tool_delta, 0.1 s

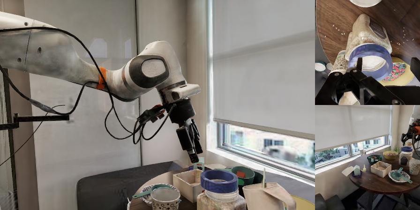R 111 192 612, 32 94 -9, 33 -2 94, 77. Camera 412, 0 7 100, 100 2 0

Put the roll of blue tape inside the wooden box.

R475516514502513496460
